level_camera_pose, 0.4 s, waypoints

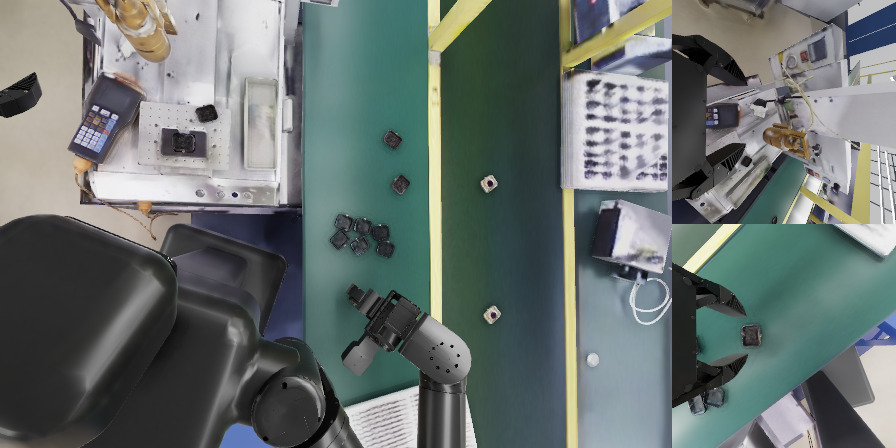R 219 811 -177, 1 100 -1, -79 1 61, 65. L -406 612 268, 40 56 72, 88 -1 -47, 94. Camera 850, 18 98 1, 98 -18 0
R555703206501600499421501561065 L398653317540556572588499453094

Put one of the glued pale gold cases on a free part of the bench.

R554704205500600500418500558065 L399653317540556572588499452094
